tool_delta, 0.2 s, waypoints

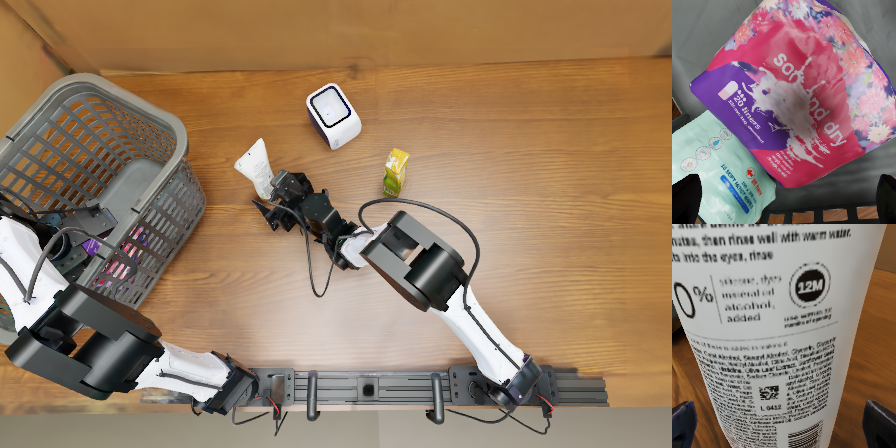R -183 864 385, -77 20 60, 61 0 79, 84. L -515 753 216, -13 98 17, 60 21 -77, 83. Camera 899, -4 94 33, 100 4 0

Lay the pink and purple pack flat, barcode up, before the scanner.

R506500466500500500501 L498492507496507471499
